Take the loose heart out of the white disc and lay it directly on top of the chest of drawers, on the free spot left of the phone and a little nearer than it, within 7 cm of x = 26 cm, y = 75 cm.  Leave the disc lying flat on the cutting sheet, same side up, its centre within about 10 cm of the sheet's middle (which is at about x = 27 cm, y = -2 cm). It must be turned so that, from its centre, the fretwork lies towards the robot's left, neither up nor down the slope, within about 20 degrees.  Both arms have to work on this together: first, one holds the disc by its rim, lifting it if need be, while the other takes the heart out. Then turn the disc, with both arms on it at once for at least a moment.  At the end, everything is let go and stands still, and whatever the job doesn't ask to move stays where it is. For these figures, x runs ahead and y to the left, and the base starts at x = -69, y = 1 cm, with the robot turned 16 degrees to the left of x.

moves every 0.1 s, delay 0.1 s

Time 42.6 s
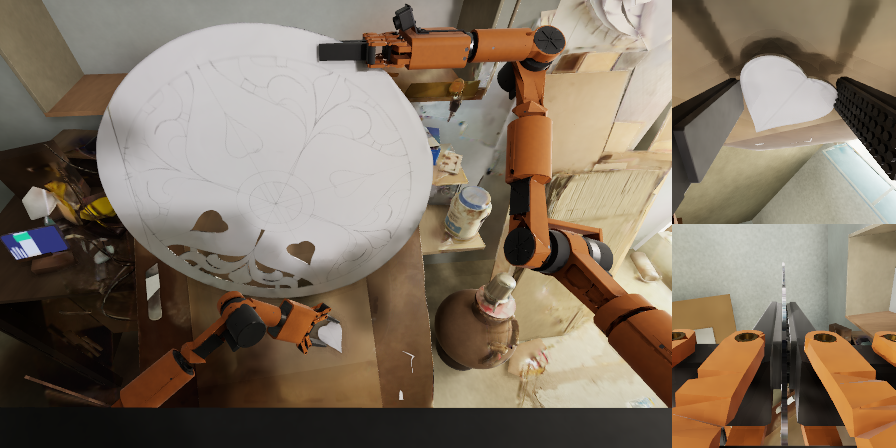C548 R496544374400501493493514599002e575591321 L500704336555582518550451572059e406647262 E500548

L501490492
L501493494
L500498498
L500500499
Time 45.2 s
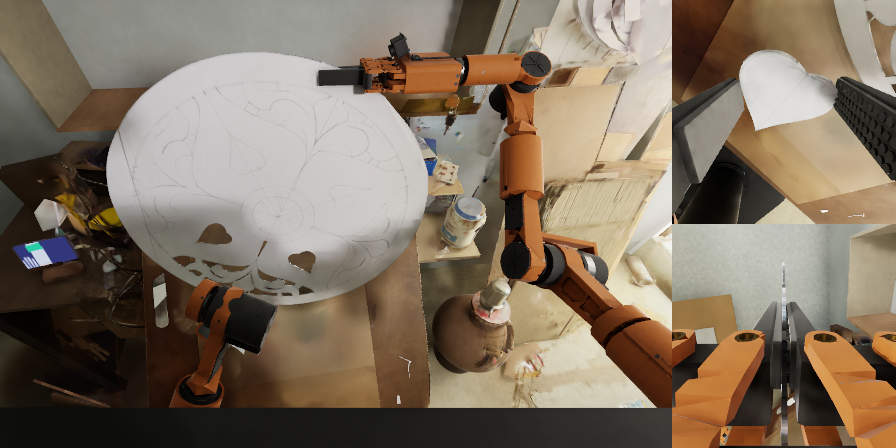C548 R496554374400501492492513599002e575598318 L447669323483594529556485582059e443644247 E500548

R500508499 L456492504500499511500e477501509
R500510500 L455494505501498511500e479505511
R500510500 L455494505500498510500
R500506500 L455494504499498509500
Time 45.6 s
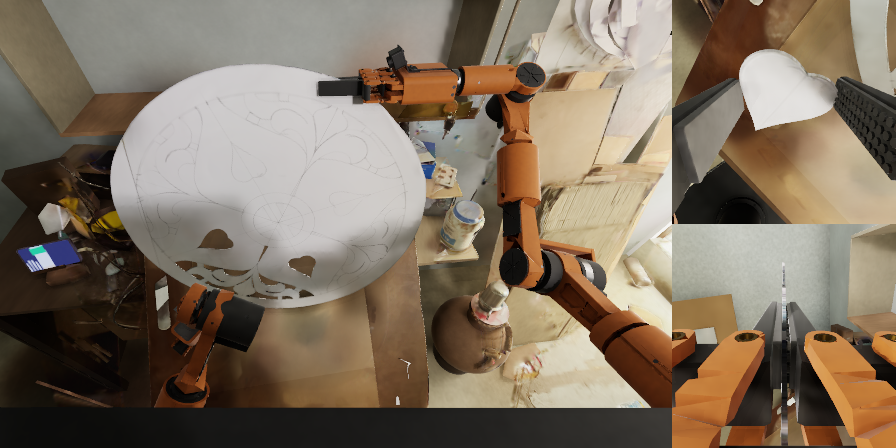C548 R496557373400501492492514599002e575599317 L428669324467590529556494583059e434646248 E500548

R500504500 L456493504499498506500e455489508
L455492504498498505500e460491513
L455492505497498505500
R501503500e499505498 L456492504496496504500e505499512
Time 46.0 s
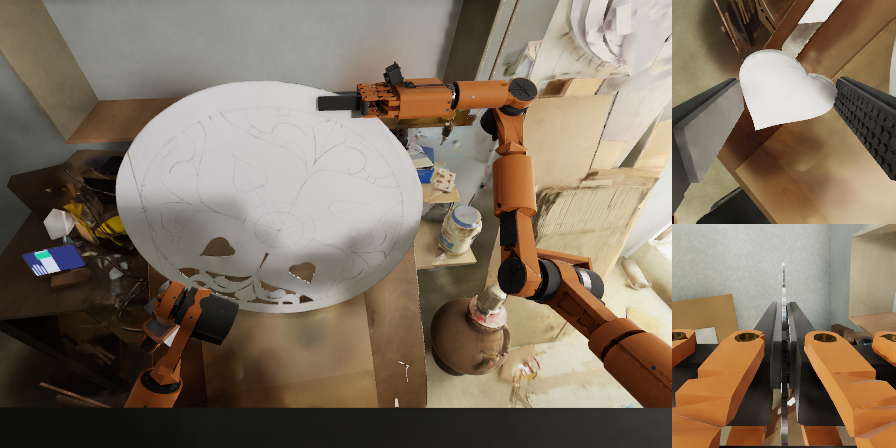C548 R495563373400501491492514599002e575603315 L408672326457587525553501585059e423649250 E500548

R501506500e499508498 L456493505497497504500e514501513
R500507500 L458495505497496503500
R500504500e500507499 L456494505496497501500e481502525
Re500506500 L457493508496498499500e473501530
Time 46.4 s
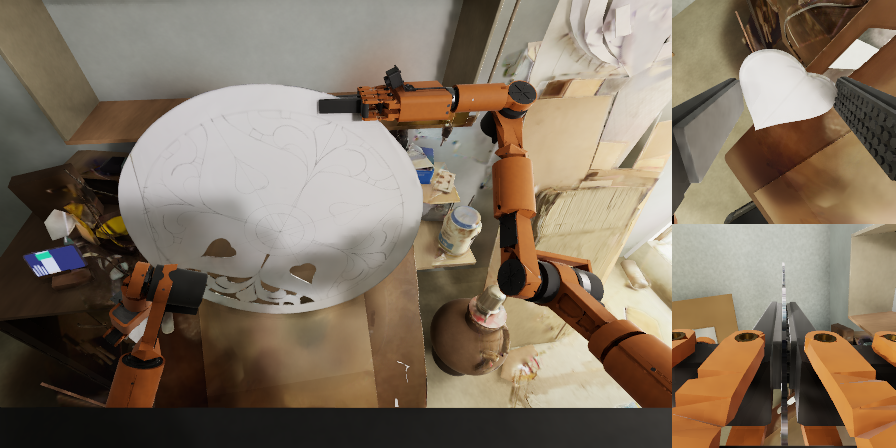C548 R496564373400501491492514599002e575603315 L389670328452586518549509587059e422647255 E500548

R500502500 L457496508495498497500
R500502499 L459497508494498496500
L459497509494499495500
L457498509495499495500
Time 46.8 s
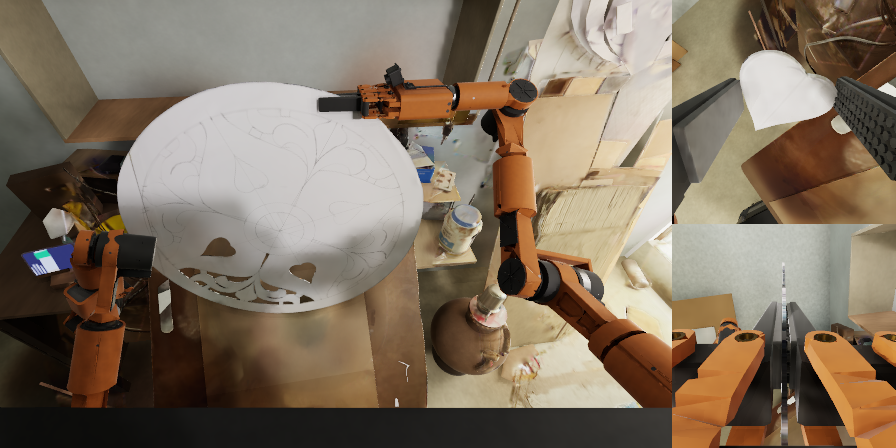C548 R496563373400501492492514599002e575602315 L371667331456589510547514587059e410644267 E500548

L457500509495500496500
L456501510495501496500
L458501510495501496500
L457502510495500496500
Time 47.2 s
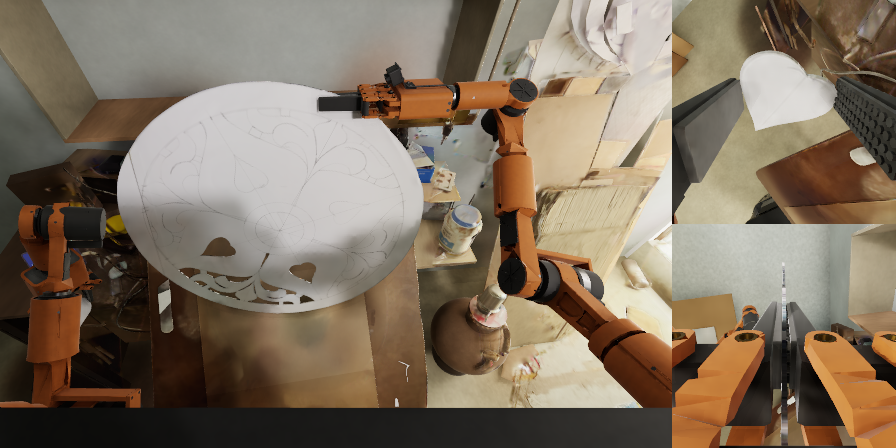C548 R496563373400501492492514599002e575602315 L353667335462592502548518586059e397640276 E500548

L457503510496501496500
L457505511496501496500e474484515
L458507511498501497500e476485512
L458508512499502497500
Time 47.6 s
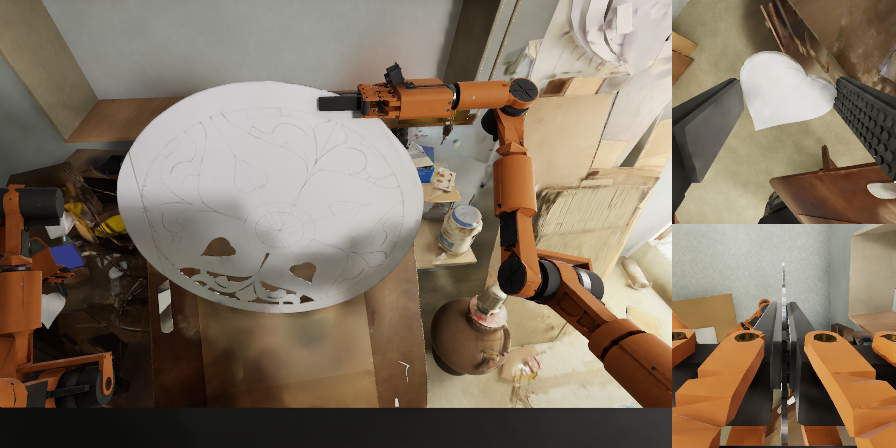C548 R496563373400501492492514599002e575602315 L334669339467595497551520584059e384633282 E500548

L459510511499502497500
L458509511500502498500
L459509511500502498500
L459510511500502497500
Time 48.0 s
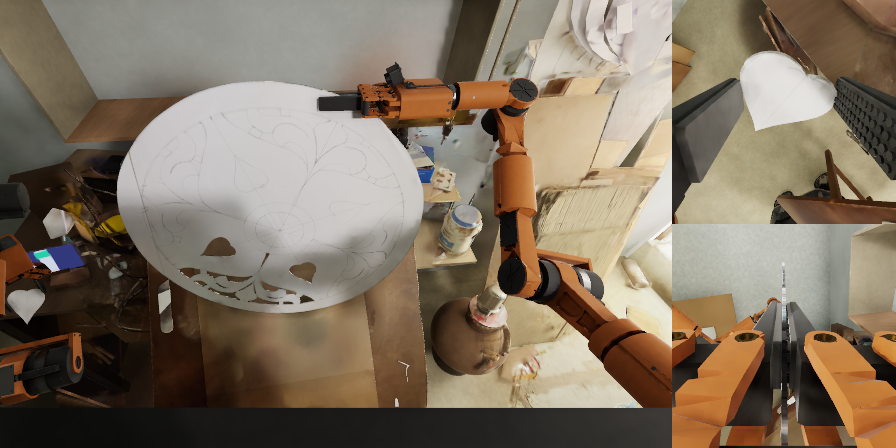C548 R496563373400501492492514599002e575602315 L316674344471596497554519582059e373626285 E500548

L462511510501503497500
L464512510502503498500
L467513510504503498500
L469514510505503498500
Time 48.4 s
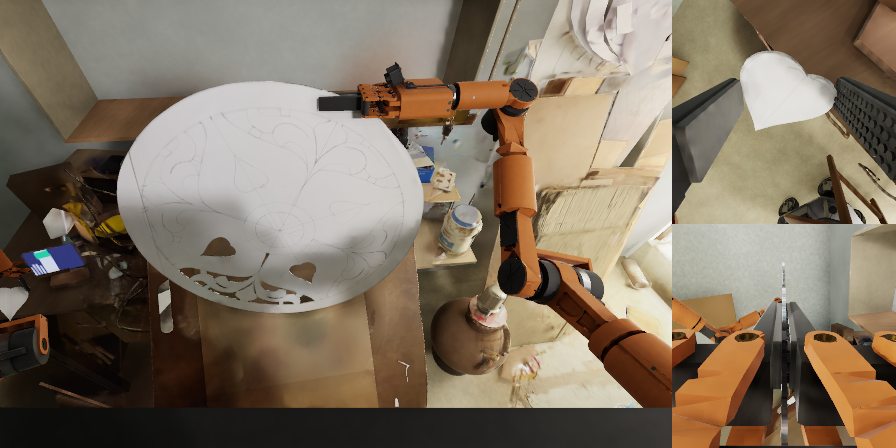C548 R496563373400501492492514599002e575602315 L300679349475597500558515580059e363619287 E500548

L470515510505503498500
L470514510505503498500
L470514509505504498500
L470515509504504498500
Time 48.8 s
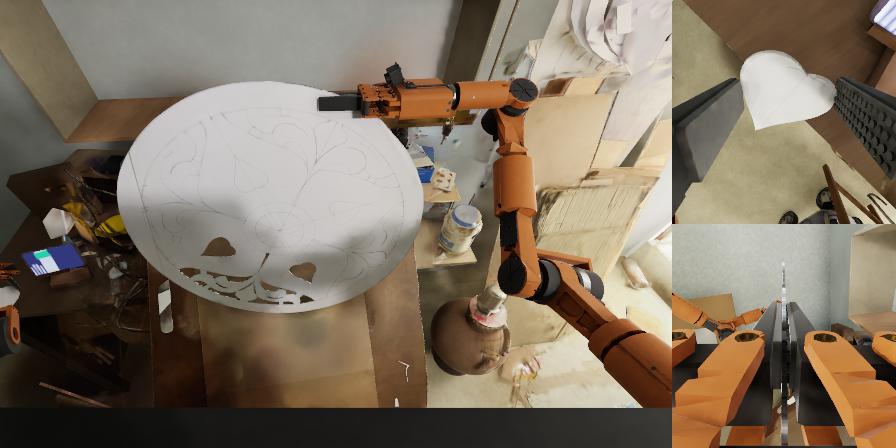C548 R496563373400501492492514599002e575602315 L287686353478597508563508577059e355612288 E500548

L470515510504503498500
L471514510505502498500
L476513508503501499500
L481511508502501499500
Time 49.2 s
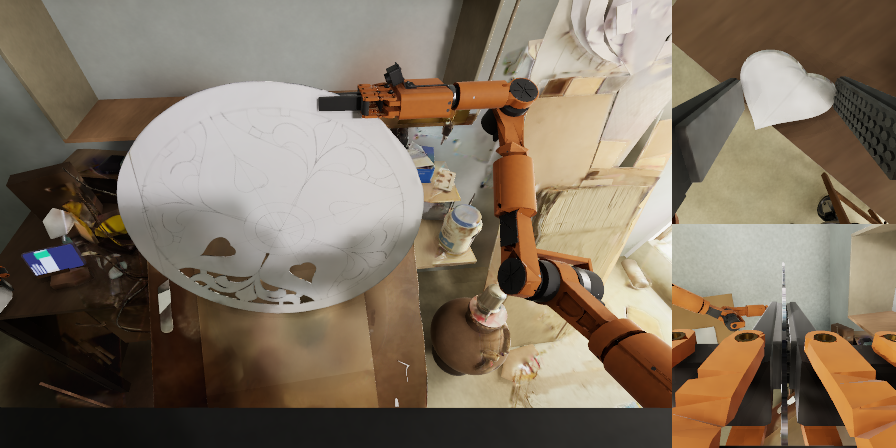C548 R496563373400501492492514599002e575603315 L275694356481597515567501575059e347598293 E500548

L484506507
R500503500 L488510503500500502500
L494508501498500499500
R500497500 L496507502
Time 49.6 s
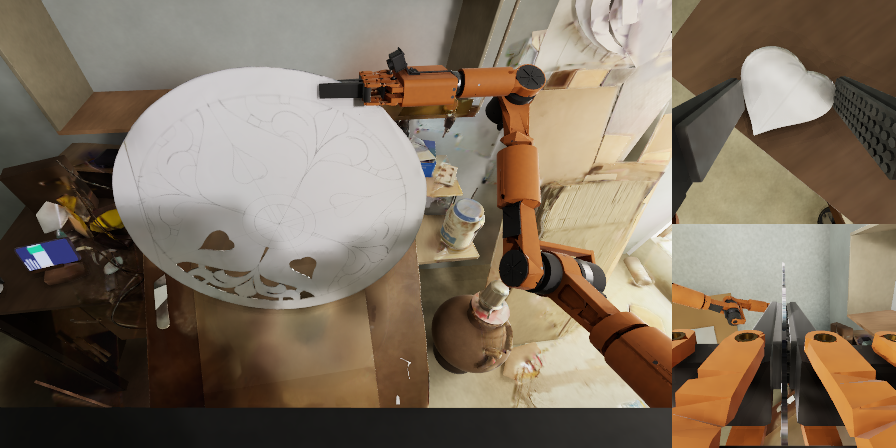C548 R496557373400501492492514599002e575599317 L270689360480596518567500574058e342584296 E500548

R500494500 L494508502
R500493500 L495506502
R500492500 L497505502499500499507
R500490500 L499503501500500499518
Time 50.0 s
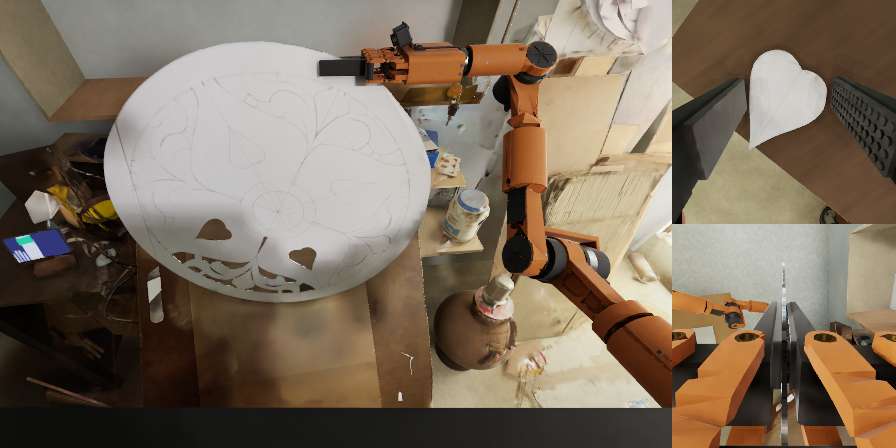C548 R496549374400502492492514599002e575594319 L269682359481597517567500574056e339579296 E500548

R500489500 L500501500499500499518
R500492499 L500501500499500500514
R500493500
R500495500
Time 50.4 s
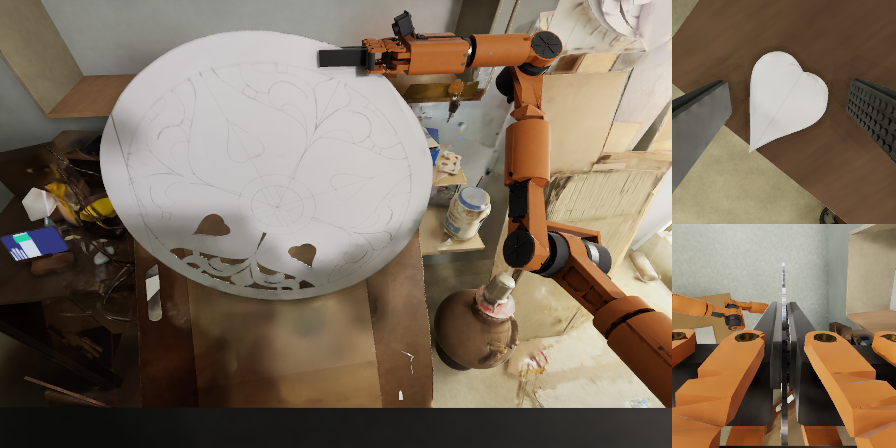C548 R496545374400502492493514599002e575592320 L268680359481597516567500574072e338578296 E500548

R500496500
R500498500
Le498495499
Le498495498
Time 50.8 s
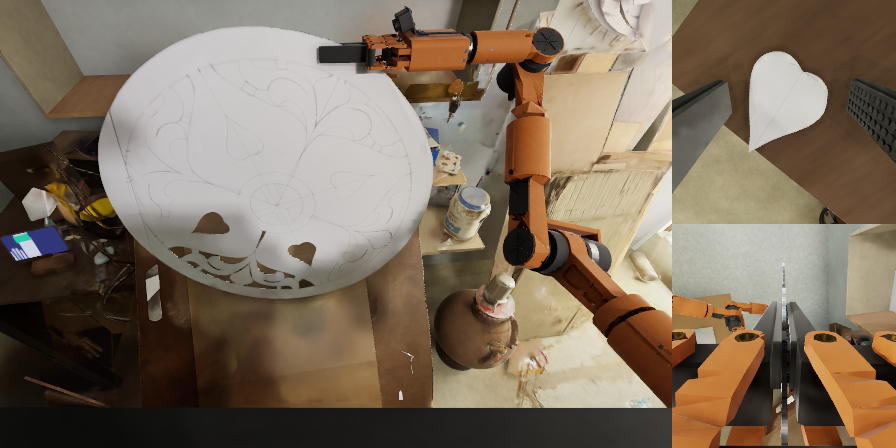C548 R496544374400501492493514599002e574592320 L268680359481597516567500574072e338578296 E500548

Le498495498
Le498495498
Le498495498
R500503500 L500495500
R501505500499501501499 L500489500
R502511501497501501499 L506486500
R501509501e503503495 L506485497501499501500
R501509500498500500499 L508477492502498502500e476537442
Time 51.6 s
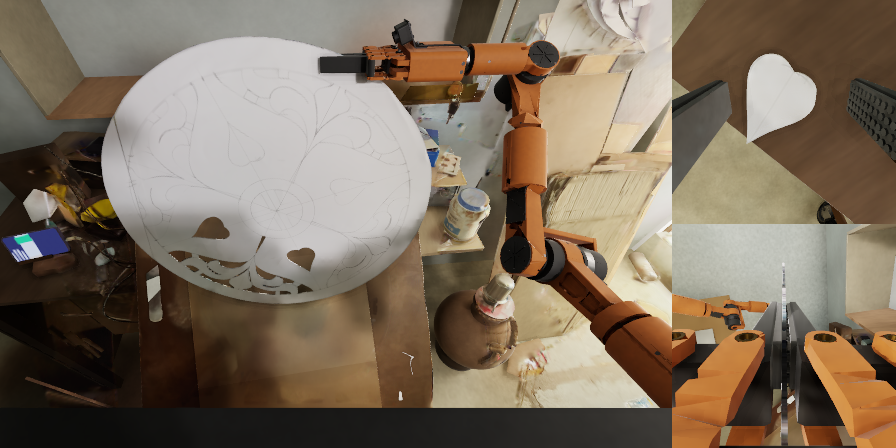C548 R496549374400500493493516598002e574595319 L270677361482597517566499575072e337580293 E500548

R503519501496501500499 L517476477500496504495e476534435
R504528502494501500499 L529475476501495504495
R504532502493501500499 L536481476501494504495
R504535502492501501499 L541484479501493503493
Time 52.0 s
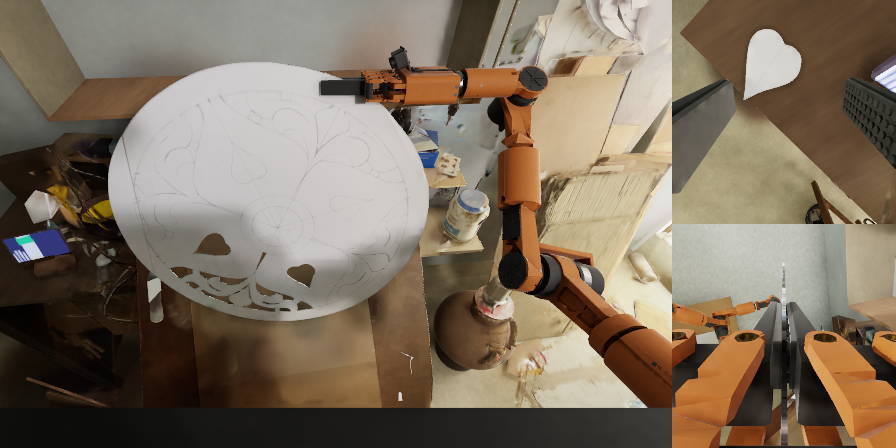C548 R497558374400500493493522597002e575601315 L280667355477596519560499580067e329594270 E500548

R505535502492501501499 L545490484501493503493
R505535502492501501499 L548495490501493504493
R505534502492501501499 L549496495501493504493
R505535501492501500499 L551498495501493503493e519526505
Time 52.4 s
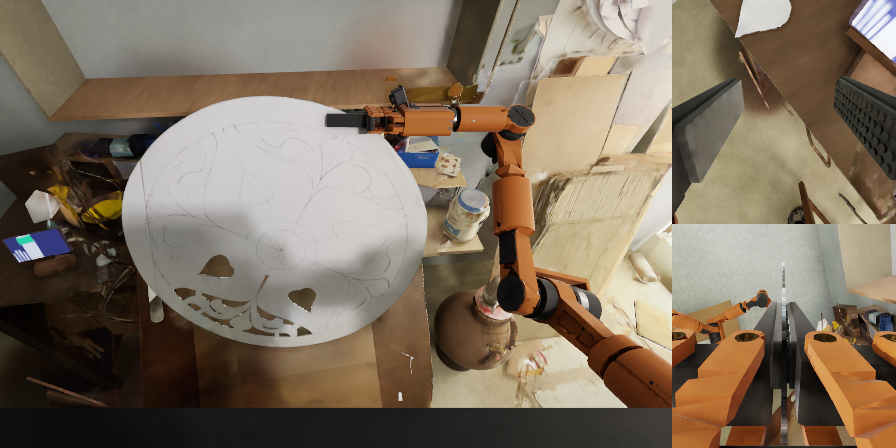C548 R499573374400498495495532594002e576609310 L299662349470594517549500587058e331603261 E500548

R505535501492501500499 L550498496501492503493e522526509
R505534502492502501499 L550498495501492503493
R505535502492502501499 L552497497501493503493
R505535501492501500499 L550497496501492503493
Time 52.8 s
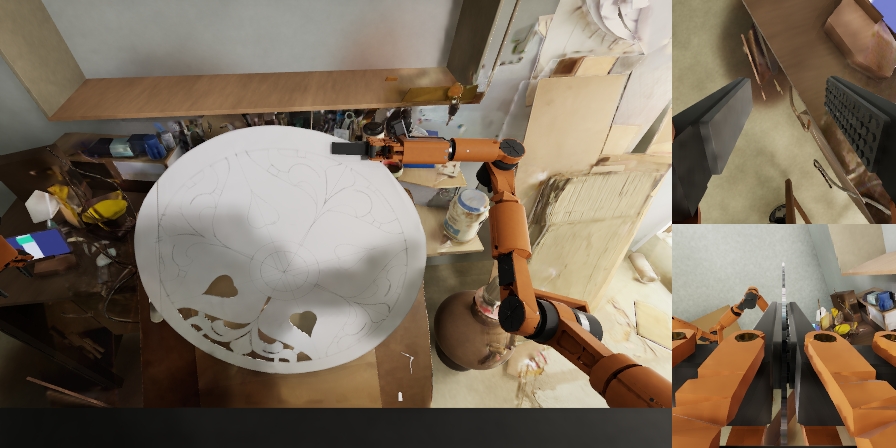C548 R501588375400497498496542590002e577616305 L321662347464592514538501593047e340613264 E500548

R505535502492501500499 L551497496501492503493
R505534502492501501499 L551497497501492503493e537523523
R505535501491501501499 L553497497501493503493e543524524
R505534501491501501499 L552497497501493503493
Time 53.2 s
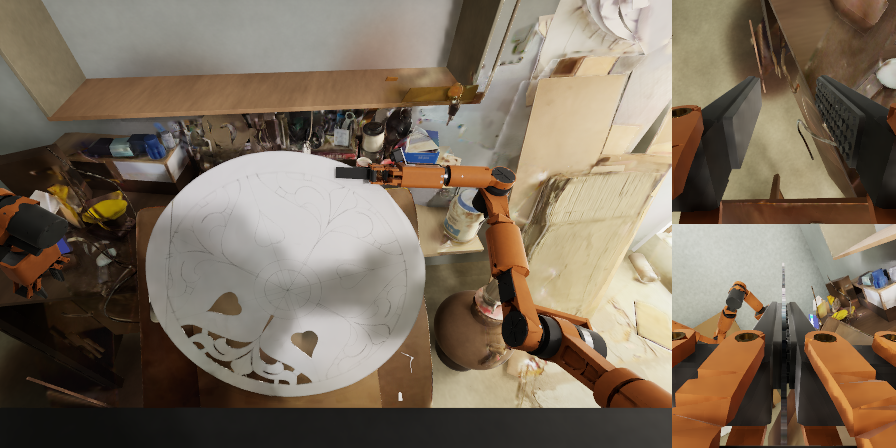C548 R503603376400496500498552585002e579621301 L343660345457590511526501597036e353622273 E500548

R505533501492501501499 L553498496501494502493
R504529501493501500499 L553499495501496501493
R503524501494501500499 L552499493501498501493
R503518501495500500499 L551500492500499500493e544515510
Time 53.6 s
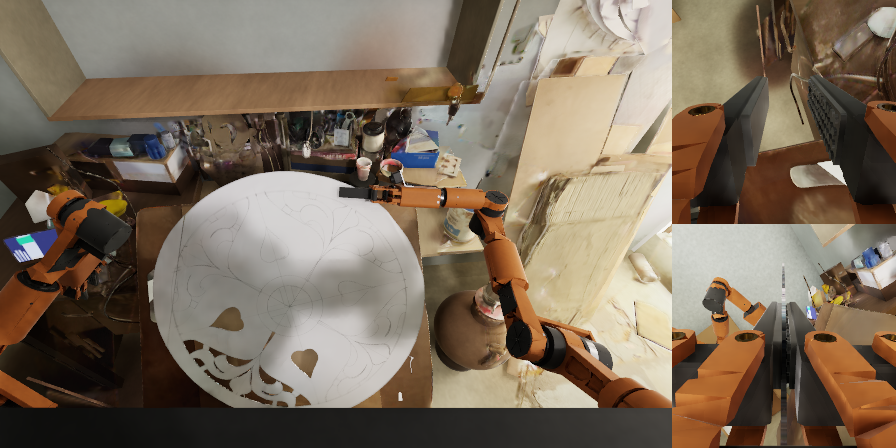C548 R505616376400495502499560580002e581624298 L365660343454588508518500598025e370629281 E500548

R502512501496500500499 L551501492500500500493e547514508
R501506500497500501499 L552501492500500499493
R501502499 L552501491500500499493
L552501491500500500494
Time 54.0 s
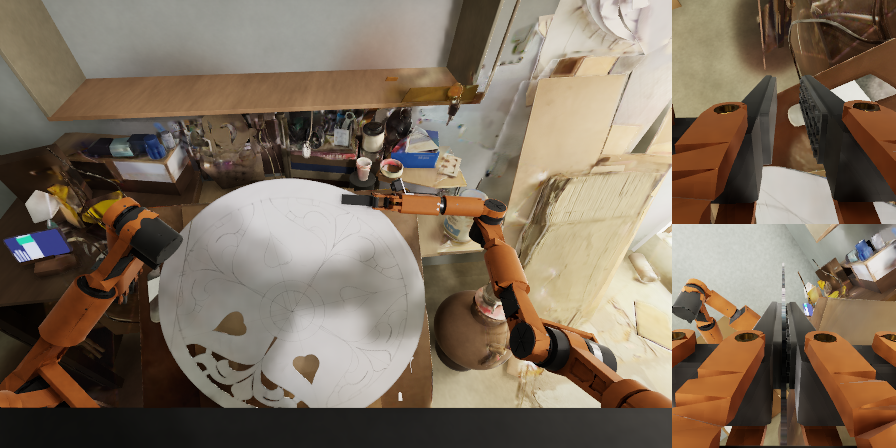C548 R506621377400495503499563578002e583624298 L387660339454589508517500599014e388634285 E500548

L552501491500500499495
L552501491500501499495e550506498
L552501491500501499495e551505495
L553502490
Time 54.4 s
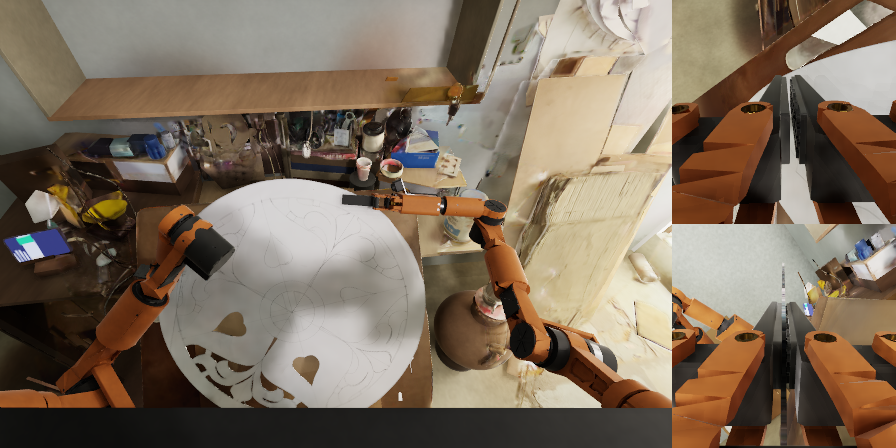C548 R506621377400495503499564577002e583624298 L409660335455589509517499599001e406636286 E500548

L544504492
L535507493
L523506495
L513504498500500500507
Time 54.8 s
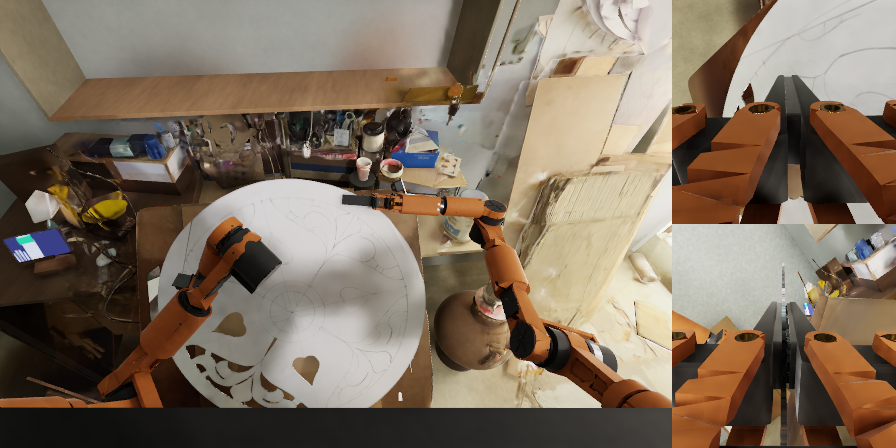C548 R506621377400495503499564577002e583624298 L426663332455589508517500599000e420637284 E500548

L506502499
hold
hold
hold
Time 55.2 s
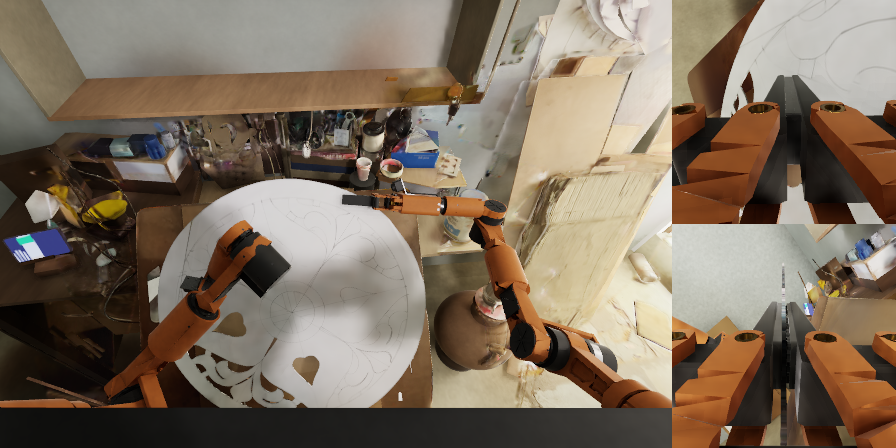C548 R506621377400495503499564577002e583624298 L428663331455589508517500599000e422637283 E500548

L500505506
L501510511
R502502501500501500499 L500508514
R505503501499502501499 L500505515499500499500
R511507502498504504499 L500500519
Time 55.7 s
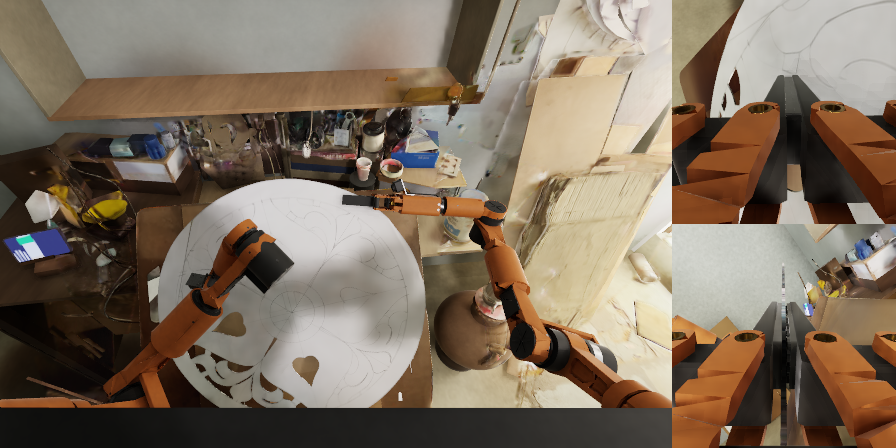C548 R507621377400494504499564577002e583625297 L429667336455589508517500599000e422636284 E500548

R516510502498506506499 L499497522500500498500
R523514502497508508499 L501491526500500496500e494485522
R527519501496510510498 L502487529499500496500e494481527
R529524499495511511498 L504484532499500496500
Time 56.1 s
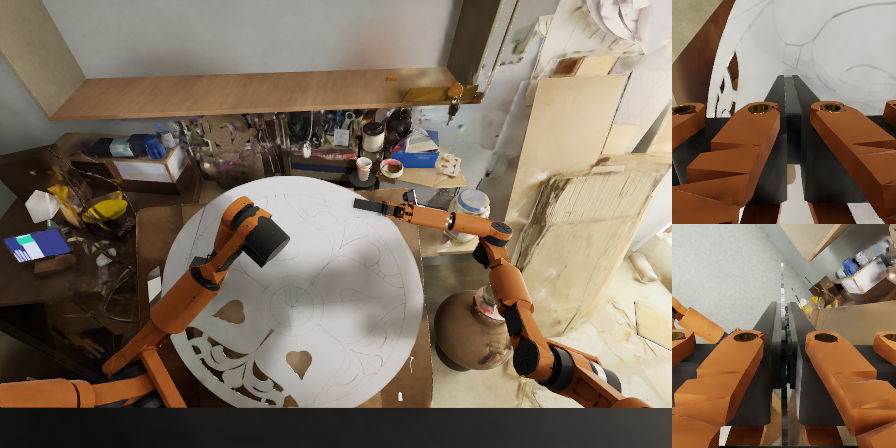C548 R515626378402485514501566575003e584630291 L429665346459591507517500599000e422632291 E500548

R532527498495512512498 L506483535500500495500
R530529496495512512498 L508484536500500495500
R528530494495512512498 L509485535500500496500
R525531492495512512498 L512485534500500496500e500471527
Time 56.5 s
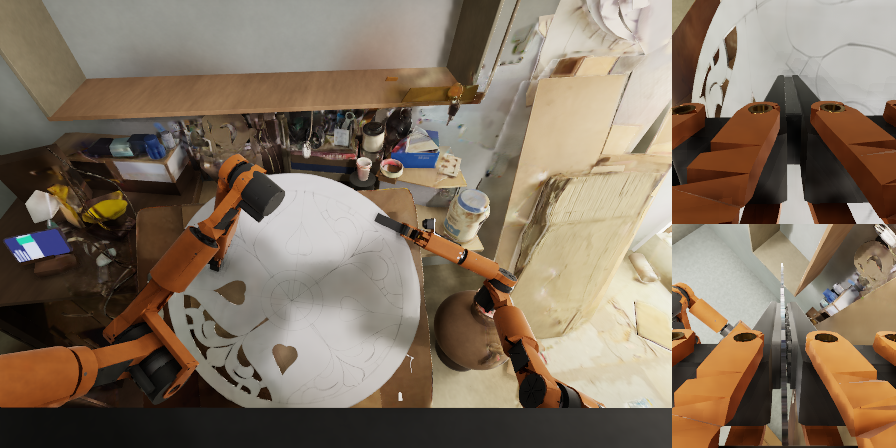C548 R528638377410470533502571571003e585637280 L431659360464593506517500599000e422622302 E500548

R522531490495512512498 L513487533499500495500e498469527
R520532488495512512498 L515488533499501495500
R519533487495512513498 L515488533499500495500
R514530487496511512498 L516490529500500495500
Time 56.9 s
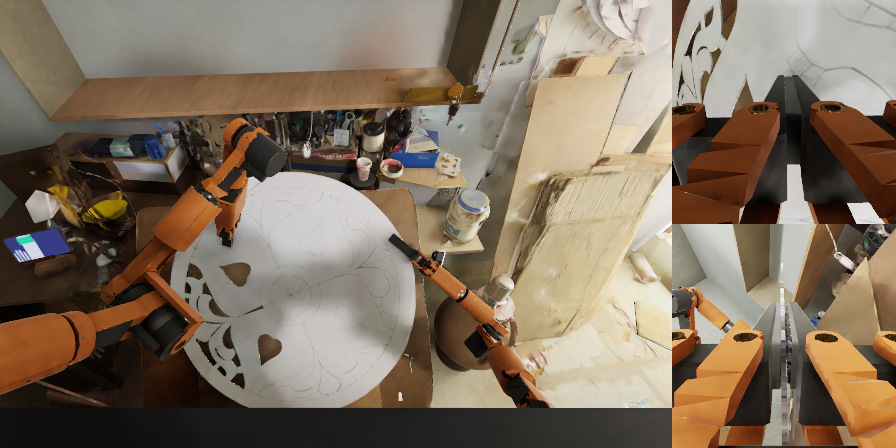C548 R537651373425457550502575566003e585641272 L437654374471596505517500599000e424610312 E500548

R512528487496510511498 L517492527500500496500
R509522489496508509498 L514495522499500497500e500472516
R506517491497506507498 L512495518500501497500e496475514
R504510494499504504498 L508496512
